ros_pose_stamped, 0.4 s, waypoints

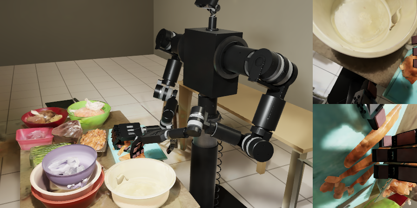R 527 -226 20, 66 39 -64, 55 -83 5, 14, tips -22 93 158, -30 119 148, -39 123 110, -37 142 86. L 421 115 132, -55 -63 -54, -80 22 56, 117, tips -35 -91 163, 57 -215 209, 52 -241 184, 46 -262 153. Base. Camera 1072 1352 926, -42 -84 -34, -89 45 0
right_pose: {position: {x: 0.5266, y: -0.2265, z: 0.0202}, orientation: {x: -0.865, y: -0.272, z: -0.411, w: 0.098}}
right_gripper: {position: 0.0137}
right_thumb: {thumb_x: -0.0219, thumb_y: 0.0932, thumb_z: 0.1584}
right_index: {index_x: -0.0302, index_y: 0.1189, index_z: 0.1480}
right_middle: {middle_x: -0.0389, middle_y: 0.1232, middle_z: 0.1103}
right_ring: {ring_x: -0.0369, ring_y: 0.1421, ring_z: 0.0856}
left_pose: {position: {x: 0.4209, y: 0.1149, z: 0.1316}, orientation: {x: 0.623, y: -0.619, z: 0.030, w: 0.477}}
left_gripper: {position: 0.1172}
left_thumb: {thumb_x: -0.0347, thumb_y: -0.0911, thumb_z: 0.1634}
left_index: {index_x: 0.0565, index_y: -0.2149, index_z: 0.2088}
left_middle: {middle_x: 0.0525, middle_y: -0.2414, middle_z: 0.1835}
left_ring: {ring_x: 0.0462, ring_y: -0.2615, ring_z: 0.1535}
base: {forward: 0.0000, left: 0.0000, turn_left: 0.000}

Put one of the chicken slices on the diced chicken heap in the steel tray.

right_pose: {position: {x: 0.5398, y: -0.2435, z: 0.0934}, orientation: {x: -0.867, y: -0.266, z: -0.412, w: 0.092}}
right_gripper: {position: 0.0131}
right_index: {index_x: -0.0306, index_y: 0.1186, index_z: 0.1478}
right_middle: {middle_x: -0.0388, middle_y: 0.1236, middle_z: 0.1106}
right_ring: {ring_x: -0.0369, ring_y: 0.1422, ring_z: 0.0857}
left_pose: {position: {x: 0.4208, y: 0.1151, z: 0.1315}, orientation: {x: 0.622, y: -0.620, z: 0.029, w: 0.477}}
left_gripper: {position: 0.1174}
left_thumb: {thumb_x: -0.0343, thumb_y: -0.0911, thumb_z: 0.1639}
left_index: {index_x: 0.0568, index_y: -0.2149, index_z: 0.2088}
left_middle: {middle_x: 0.0532, middle_y: -0.2411, middle_z: 0.1832}
left_ring: {ring_x: 0.0470, ring_y: -0.2618, ring_z: 0.1536}
